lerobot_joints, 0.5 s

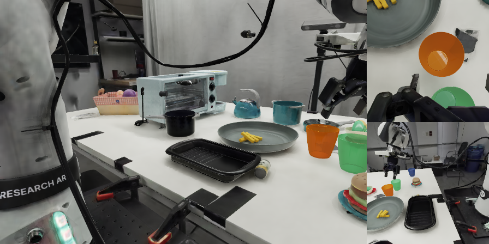R joints -24 27 -6 -105 38 128 69, 608 -250 125, 25 35 -90, 83 -56 1, 87. Camera -60 -392 279, 66 70 -26, 72 -69 -4
{"j1.pos": -24.3, "j2.pos": 26.7, "j3.pos": -6.2, "j4.pos": -104.8, "j5.pos": 38.4, "j6.pos": 128.3, "j7.pos": 69.2, "grip.pos": 99}

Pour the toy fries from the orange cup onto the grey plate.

{"j1.pos": -24.1, "j2.pos": 25.2, "j3.pos": -6.6, "j4.pos": -105.7, "j5.pos": 36.6, "j6.pos": 126.5, "j7.pos": 69.9, "grip.pos": 100}
